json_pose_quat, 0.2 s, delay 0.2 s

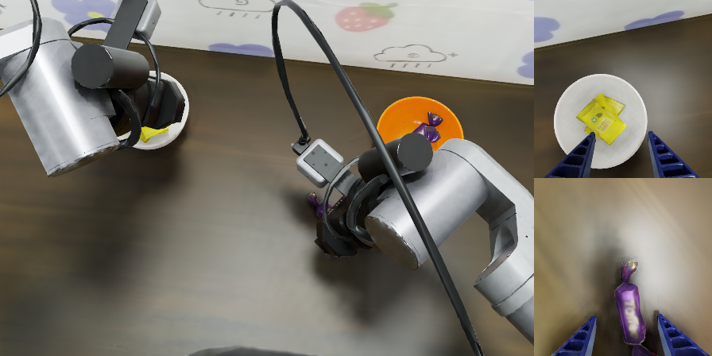R 392 -58 22, 22 31 -93, 81 -59 -1, 53. L 487 190 132, 49 -9 -87, -18 -98 0, 47. Camera 133 4 880, 33 4 -94, 12 -99 0
{"right": {"position": [0.392, -0.058, 0.022], "rotation": [0.091, -0.875, -0.445, -0.169], "gripper": 0.053}, "left": {"position": [0.487, 0.190, 0.132], "rotation": [0.024, 0.962, -0.086, 0.257], "gripper": 0.047}}

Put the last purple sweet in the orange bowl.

{"right": {"position": [0.395, -0.056, 0.014], "rotation": [0.090, -0.874, -0.445, -0.171]}, "left": {"rotation": [0.025, 0.962, -0.085, 0.257], "gripper": 0.048}}
